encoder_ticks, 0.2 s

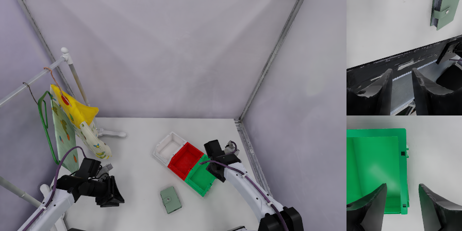R joints 16 79 58 -51 27 54, 280 -279 121, 38 -36 -85, -67 -74 1, 43. L joints -11 60 42 -55 30 -31, 151 171 129, 14 -55 -83, 23 -79 56, 25. Camera -59 -36 893, 68 -3 -73, -1 -100 3
2225,2952,2708,1470,2355,2660,43,1928,2733,2526,1420,2394,1691,25

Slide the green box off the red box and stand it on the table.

2214,2977,2662,1534,2324,2633,42,1928,2733,2526,1420,2394,1691,23
